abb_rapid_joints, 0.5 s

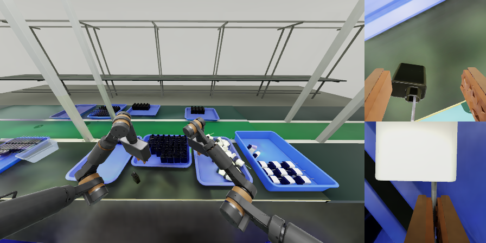R joints 159 -125 63 55 -2 -118 -101, 544 -108 89, 19 -10 -98, -61 -79 -4, 2. L joints -138 -94 138 -113 -39 136 -46, 454 224 138, 7 -1 -100, -45 -89 -2, 36. Base. Camera 96 0 613, 85 0 -53, 1 -100 0
T_ROB_R: MoveAbsJ [159.0,-124.5,63.5,54.7,-2.1,-118.2,-101.1], vmax, fine, tool0;
T_ROB_R: g_MoveTo 1.6;
T_ROB_L: MoveAbsJ [-138.3,-93.9,137.8,-112.6,-38.7,135.6,-45.6], vmax, fine, tool0;
T_ROB_L: g_MoveTo 35.7;
Set_base [0.0,0.0,0.0];

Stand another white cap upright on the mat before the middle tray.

T_ROB_R: MoveAbsJ [164.9,-130.6,79.0,59.1,6.2,-128.1,-89.6], vmax, fine, tool0;
T_ROB_R: g_MoveTo 0.0;
T_ROB_L: MoveAbsJ [-145.2,-103.3,140.6,-102.5,-29.7,131.8,-57.9], vmax, fine, tool0;
T_ROB_L: g_MoveTo 36.1;
